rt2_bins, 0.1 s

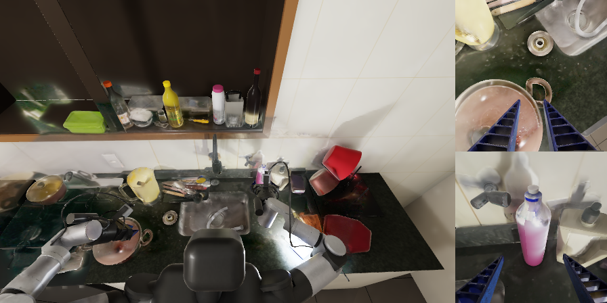R 550 -273 159, 90 -8 -42, -8 -100 1, 86. L 290 376 182, 42 -27 -87, -54 -84 0, 35. Camera -62 -55 1107, 67 -2 -75, -2 -100 0

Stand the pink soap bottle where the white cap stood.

0 136 127 126 128 128 128 42 128 128 128 128 128 128 166
